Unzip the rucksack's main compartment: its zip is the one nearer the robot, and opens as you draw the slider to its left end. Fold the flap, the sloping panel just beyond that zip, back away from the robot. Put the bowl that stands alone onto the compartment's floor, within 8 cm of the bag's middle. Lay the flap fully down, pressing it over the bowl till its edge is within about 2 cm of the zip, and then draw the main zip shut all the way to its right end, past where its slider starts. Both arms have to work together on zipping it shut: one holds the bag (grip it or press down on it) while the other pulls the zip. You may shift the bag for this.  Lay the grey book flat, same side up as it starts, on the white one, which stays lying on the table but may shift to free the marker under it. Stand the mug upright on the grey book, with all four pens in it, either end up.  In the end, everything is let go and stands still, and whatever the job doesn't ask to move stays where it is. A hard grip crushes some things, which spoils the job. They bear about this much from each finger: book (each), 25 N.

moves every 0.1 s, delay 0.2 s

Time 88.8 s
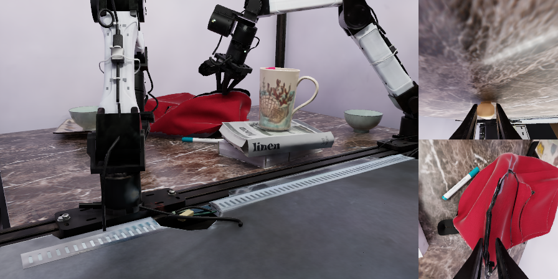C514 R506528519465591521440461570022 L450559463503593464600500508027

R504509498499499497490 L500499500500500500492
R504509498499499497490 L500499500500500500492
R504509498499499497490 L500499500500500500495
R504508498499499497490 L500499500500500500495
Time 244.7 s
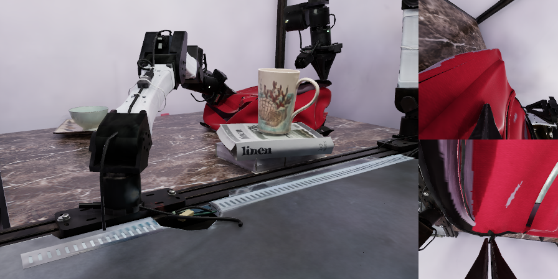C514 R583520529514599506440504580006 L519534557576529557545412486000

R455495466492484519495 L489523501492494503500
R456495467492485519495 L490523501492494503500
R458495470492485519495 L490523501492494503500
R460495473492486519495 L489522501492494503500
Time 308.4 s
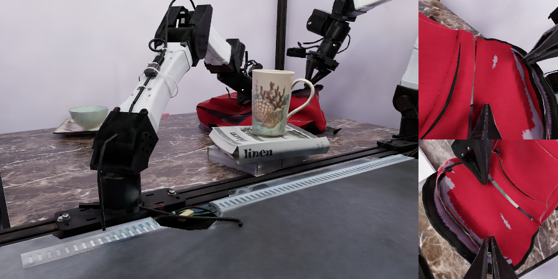C514 R573526537454589506491489599008 L544538534575550544566449445000

R478494469488499510493 L507510497
R478494468488497510493 L507509496
R477494466488497510493 L508509496
R477494464488496511493 L508509496
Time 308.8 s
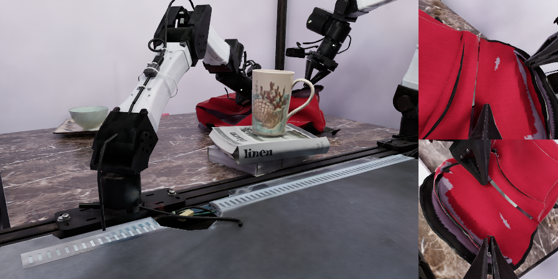C514 R572526536455589509496488599008 L544539534574550544567449446000

R476494463488496511493 L509509496
R477494465488494511493 L509509496
R478494467488493510493 L510509496
R478494470488492510493 L510509496
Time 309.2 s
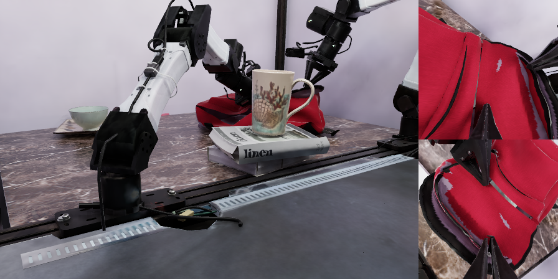C514 R572526534455589510499488599008 L543539534574550544567449446000

R478494471489492510493 L510508496
R479494471489492510493 L511508495
R479494471489492510493 L511508495
R479494472489492510493 L511508495
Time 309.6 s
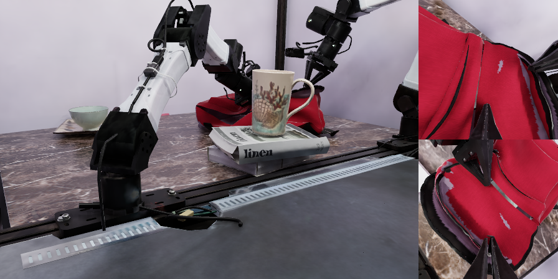C514 R571526533455589510500488599008 L543539534574550544567449446000

R479494472489492510493 L511508495
R479494472489492510493 L511508495
R479494472489492510493 L511508495
R479494472489492510493 L511508495
R479494473489492510493 L511508495
R479494473489492510493 L511508495
R479494473489492510493 L511508495
R479494473489492510493 L511508495
R479494473489492511493 L511508495
R479494473489492510493 L511508495
R500500500500500500493 L511508495
L511508495
L511508495
L511508495
R495496490498492505493 L509510496
R490493481497485509493 L507511497
R492492480495478513493 L507511497
R494492480493472517493 L507511497
R495491479492468520493 L507511497
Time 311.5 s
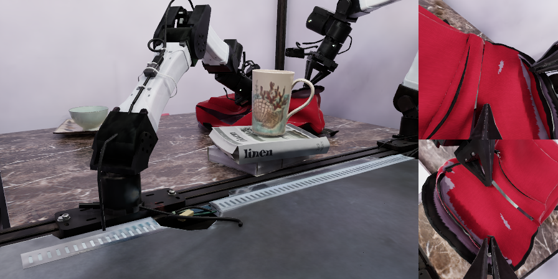C514 R571526533453588508497489599008 L543539535574550545567449446000

R496491478492466520493 L507511497
R497492478493467519493 L507511497
R498492478493470517493 L507511497
R499492478494471516493 L507511497
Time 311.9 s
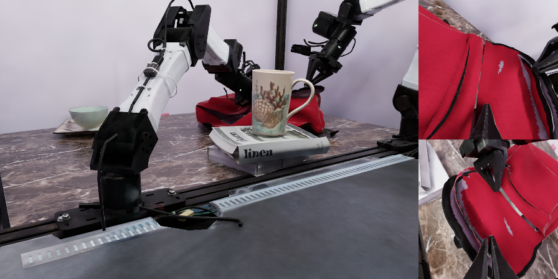C514 R572525532440580492480495598008 L543539535574550545567449446000

R499493478495472515493 L507511497
R500492478496472516493 L507511497
R501492478497471516493 L507511497
R499494484498475514493 L507511497
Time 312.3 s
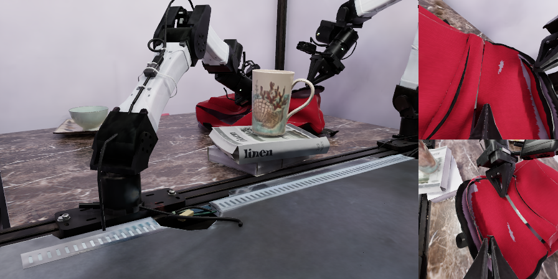C514 R573524532435572477467500594008 L543539535574550545567449446000

R497497491498479512493 L507511497
R497498492501484510493 L506511497
R496501498503493504493 L507511497
R493503503505501500493 L507511497
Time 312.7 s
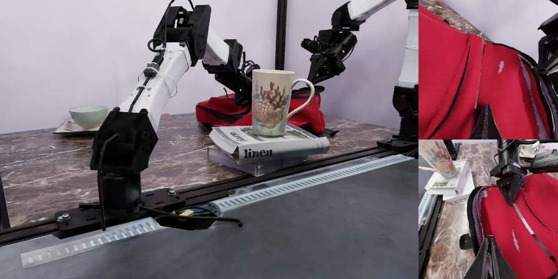C514 R573523529432563462453504588008 L543539535574550545567449446000

R492503500505502499493 L507511497
R492503497506501499493 L507511497
R492503495505499500493 L507511497
R493503495505498500493 L506511497
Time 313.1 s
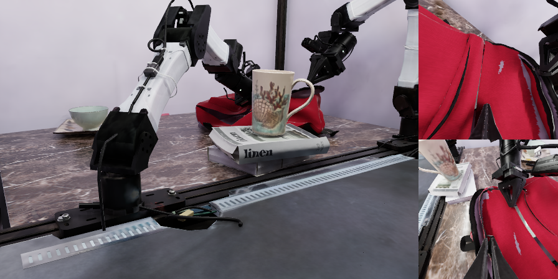C514 R572523529432563463455503589008 L543539535574550545567449446000

R492502492504497501493 L507511497
R492502490504497501493 L507511497
R492502490504496501493 L507511497
R492502491504495501493 L507511497
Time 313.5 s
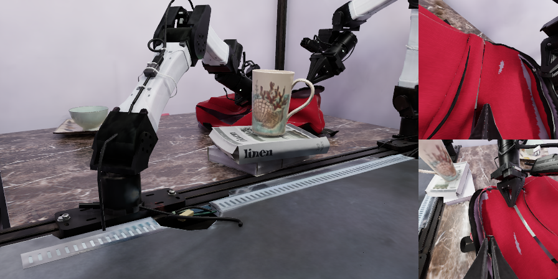C514 R572523528431564466457503590008 L543539535574551545567449447000

R493502492504495502493 L507511497
R493502493504495502493 L507511497
R493502493504495502493 L508511497
R493502493504494502493 L507511497
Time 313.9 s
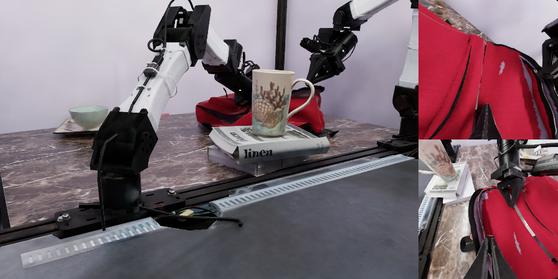C514 R571523528431564466458503591008 L543539535574551545567449447000

R493502493504494502493 L507511497
R493502493504494502493 L508510497
R494502493504494502493 L507510497
R493502493504494502493 L508510497
R493502493504494502493 L507511497
R493502493504494502493 L507510497
R493502493504494502493 L508510497
R490502493504496500493 L508511497
R487502492504497499493 L507511497
R483501491504498499493 L508510497
R480500491504499499493 L508510497
R477499491504500500493 L510510496
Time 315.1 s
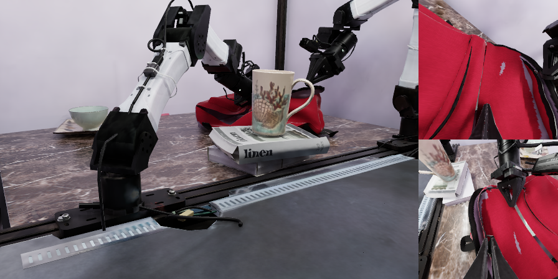C514 R571523527432566467459503591008 L542539535574551545567449447000

R474498492504502501493 L511510495
R473497490505502502493 L513510494
R474497489505502503493 L515510493
R478497492505501504493 L516510492501502502500
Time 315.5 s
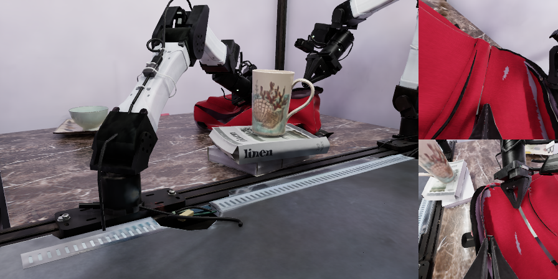C514 R567523524434569469461505592008 L540539536573551546569449448000

R481497494505499504493 L517510491501503502500
R483497494505498504493 L517509491501503502500
R483497494506497504493 L518509491501503501500
R485497495506497505493 L518509490501503501500
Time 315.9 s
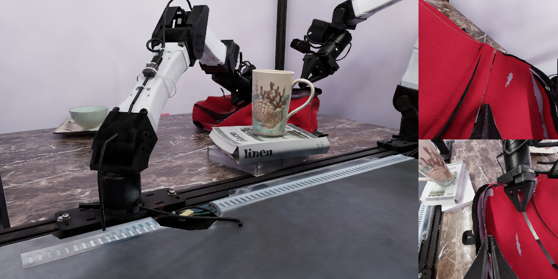C514 R565523520434570470464505593008 L540540536572551547569450449000

R485497495506496505493 L518509490501503501500
R485497494506496505493 L518508490501503501500
R484497492506496505493 L518508490500503501500
R484497491506495505493 L518508490500503501500
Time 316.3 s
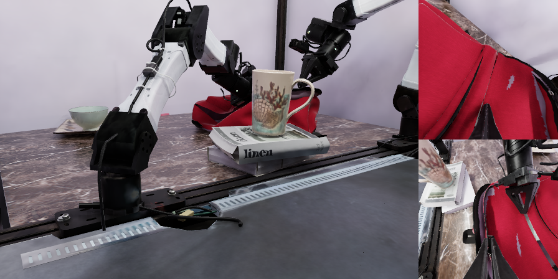C514 R563523519435570471465505593008 L540540537572551547570450448000

R485497493506495505493 L518508490500503501500
R487497495506495505493 L519508490500504501500
R488496498506495505493 L519508490500504501500
R489496499506495505493 L519508490500504501500
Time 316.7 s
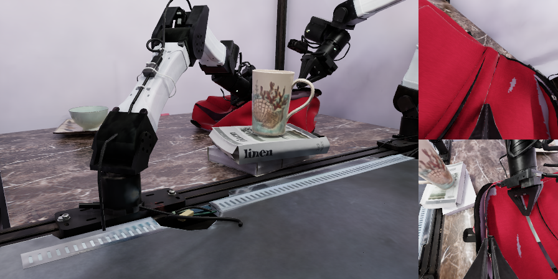C514 R562523517435570471465506593008 L540540537572551547570450449000

R489496500506495506493 L519507490500504501500
R489496499506495506493 L519507490500504501500
R489496500506495506493 L519507490500504501500
R489496500506495506493 L519507490500504501500
R489496500506495506493 L519507490500503501500
R489496500506495506493 L519507490500504501500
R489496500506495505493 L519507490500504501500
R489496500506495505493 L519507490500504501500
R489496500506495506493 L519507490500504501500
R494500499503497503493 L509504495500502500500
R499503498499499500493 L500501499499500499500
R499503498 L501488499
R498503498 L501476498
R498503498 L501466498
R499503499 L502459498
R499503499 L503454500503500499500
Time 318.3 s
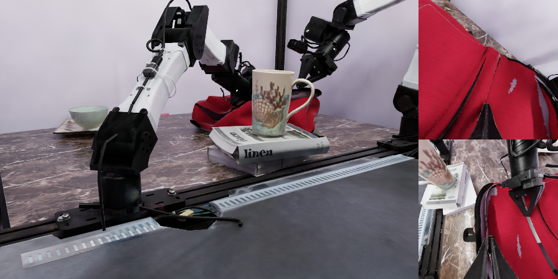C514 R562523516435570471464506593008 L539540536571553546570449451000

R499503499 L505454503506500497500
R499503499 L506451505508500497500
R499503499 L507447507510501496500
R499503500 L507443508512501495500
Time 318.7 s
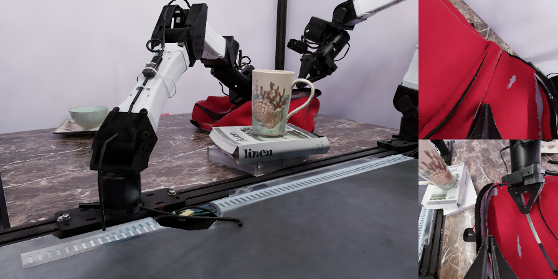C514 R562523516435569470464506593008 L538539534569559541572447455000

R500503500 L508442510513501495500
R500503500 L509440512515501494500
R500503501 L509437512515501494500
R501503501 L510435514516501493500
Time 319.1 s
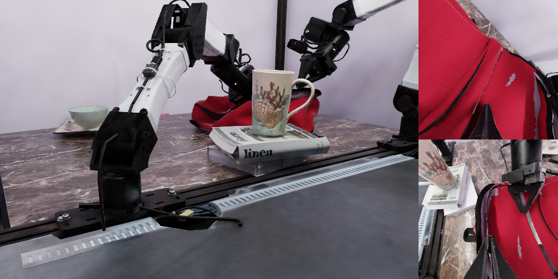C514 R562523516435569469463506593008 L537539532568562539573446458000

R501503501 L510435515517501493500
R501503501 L511436516519501493500
R501503501 L511436517520501492500
R501503501 L511436517520501492500
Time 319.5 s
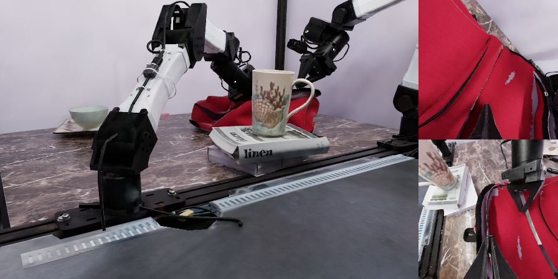C514 R562523516434569469463506593008 L537538531567564537574446459000

R501503501 L511436517520501492500
R501503501 L511436517520501492500
R501503501 L511436517520501492500
R501503501 L511439516519501492500
R502503501 L510445514518501493500
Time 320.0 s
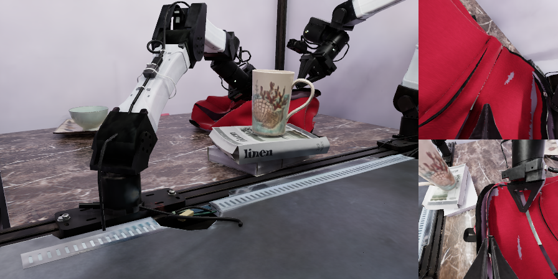C514 R561523516434569469463506593008 L537536532568563538573446458000

R502503501 L507454512515501494500
R502503501 L505466510512500496500
R502503501 L503482508507500497500
R501503501 L501498505503500499500
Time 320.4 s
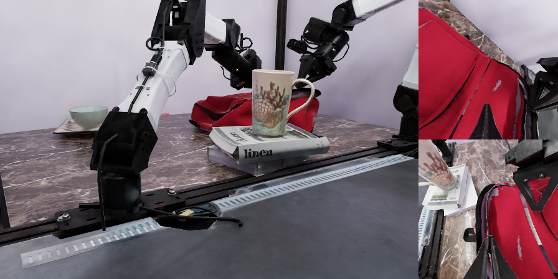C514 R561523516434569469463506593008 L540523535571554545570448451000

R502503501 L500507502
R501503501 L499509501
R502503501 L499510500
R502503501 L499511500
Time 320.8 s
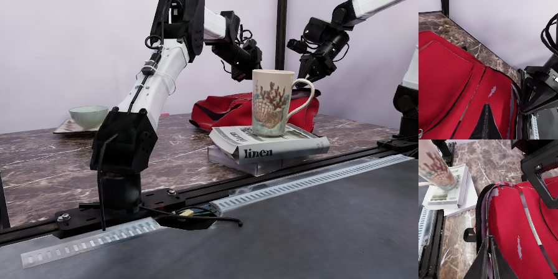C514 R561523516434569469463506593008 L540520536572551547569449449000

R502503501 L499511500
R502503501 L499511500
R502503501 L499510500
R502503501 L499510500
R502503501 L499510500
R502503501 L490494494504496495500
R502503501 L481477488509493490500
R502503501 L473475477507491490500
R502503501 L473449478510491490500
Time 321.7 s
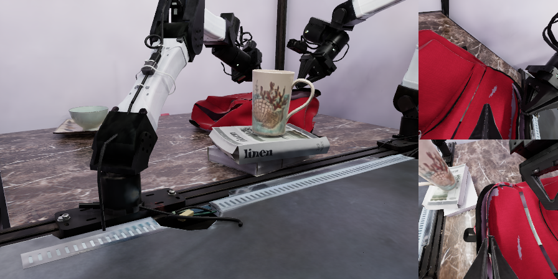C514 R561523516434569469463506593008 L539529532572554545570447452000

R502503501 L470441481511491491500
R502503501 L475452490509493493500
R502503501 L474472485504493495500
R502503501 L472486480500493497500
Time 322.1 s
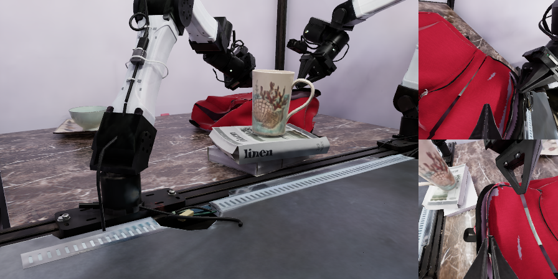C514 R561523516434569469463506593008 L532520522572546551569443455000

R502503501 L469493470496493497500
R502503501 L466482469499492496500
R502503501 L465471471504491495500
R502503501 L469470476505492495500
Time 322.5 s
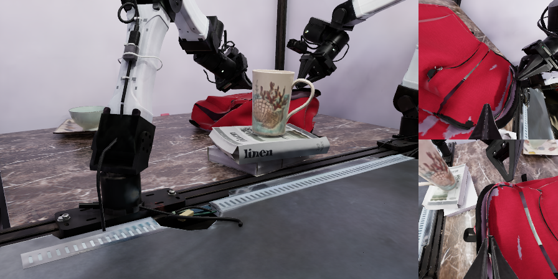C514 R561523516434569469463506593008 L525524514570550551570440462000

R502503501 L471478478508492495500
R502503501 L472487479509491495500
R502503501 L481507484509492496500
R502503501 L489516494509493497500
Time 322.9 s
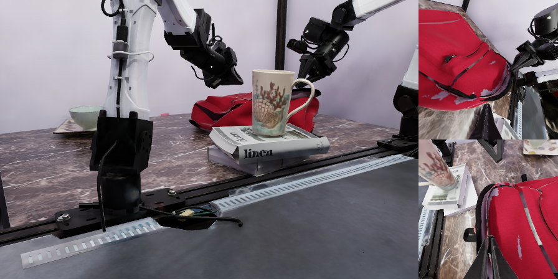C514 R561523516434569469463506593008 L517522502569546556570438465000

R502503501 L497521504508494498500
R502503501 L501528506504495500500
R502503501 L502534505500495501500
R502503501 L506535502496497502500
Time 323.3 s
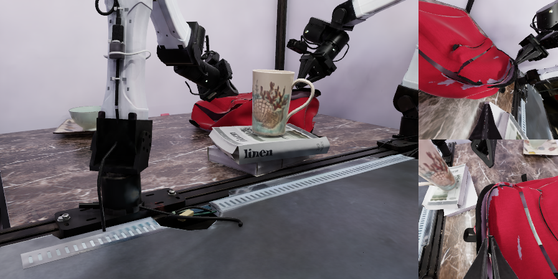C514 R561523516434569469463506593008 L516530501568543559570438465000

R502503501 L508529500495497502500
R502503501 L507522501495498503500
R502503501 L508514504496498502500
R502503501 L509508508498498502500
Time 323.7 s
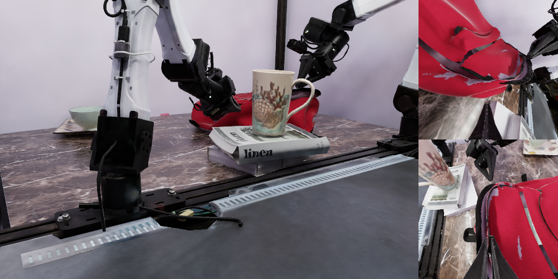C514 R561523516434569469463506593008 L518540500567548557571437469000

R502503501 L509504510
R502503501 L506502508
R502503501 L504502507499497501500
R502503501 L504501508
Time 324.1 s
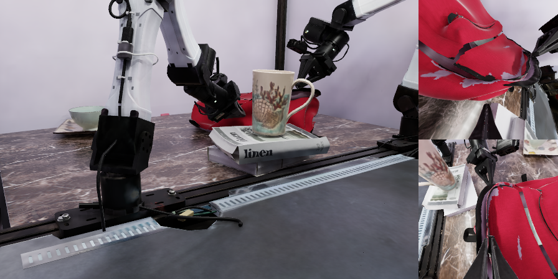C514 R561523516434569469463506593008 L521542501567549555571437469000

R502503501 L506501509
R502503501 L507501509500498501500
R502503501 L506501508
R502503501 L503501507
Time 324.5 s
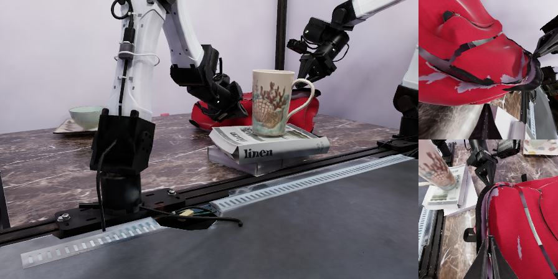C514 R561523516434569469463506593008 L523542502568549555571437469000

R502503501 L501500506
R502503501 L500500505
R502503501 L499500505
R502503501 L499500504
